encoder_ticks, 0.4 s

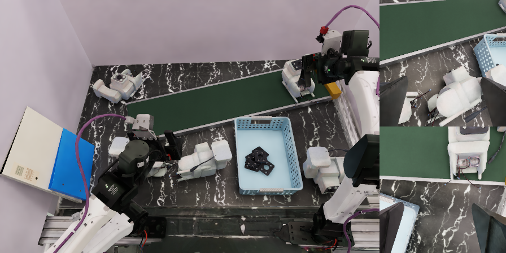R joints -4 104 105 -47 -18 -14, 472 -293 240, 68 25 -69, 32 -95 -3, 89. L joints -34 30 37 -25 -17 -24, 223 195 231, 92 -27 -28, -18 -93 31, 92. Camera -182 65 968, 52 7 -85, 5 -100 -5
2002,3230,3240,1514,1843,1890,89,1656,2385,2464,1768,1850,1777,92

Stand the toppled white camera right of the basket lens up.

2008,3069,3037,1587,1911,1919,83,1656,2385,2464,1768,1850,1777,92
